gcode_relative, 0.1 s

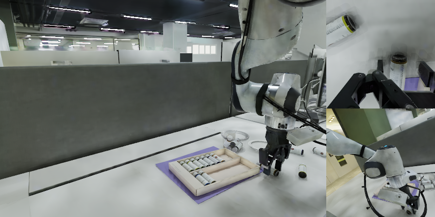R 434 -174 18, 0 1 -100, 15 99 1, 52. Camera 145 492 404, 81 -54 -23, -56 -83 -2

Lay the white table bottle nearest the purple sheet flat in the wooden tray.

G91 G1 X0.1 Y0.1 Z-0.3 A-0.1 B0.1 C0.0 S48.3
